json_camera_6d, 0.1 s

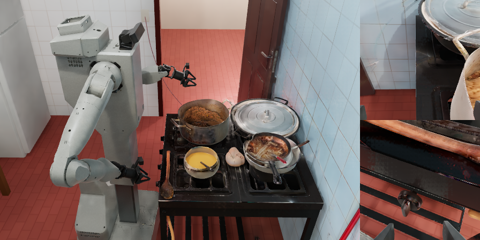R -183 315 1864, 80 27 54, 37 50 -79, 41. L 98 -259 2255, 93 32 20, -2 57 -82, 89. Camera 1320, 0 -83 -56
{"right": {"position": [-0.183, 0.315, 1.864], "rotation": [0.479, -0.825, -0.300, 0.366, 0.498, -0.786], "gripper": 0.041}, "left": {"position": [0.098, -0.259, 2.255], "rotation": [0.372, -0.760, -0.532, -0.019, 0.567, -0.824], "gripper": 0.089}}

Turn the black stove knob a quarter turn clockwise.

{"right": {"position": [-0.189, 0.330, 1.890], "rotation": [0.446, -0.800, -0.401, 0.247, 0.541, -0.804], "gripper": 0.042}, "left": {"position": [0.098, -0.259, 2.255], "rotation": [0.372, -0.760, -0.532, -0.019, 0.567, -0.824], "gripper": 0.089}}
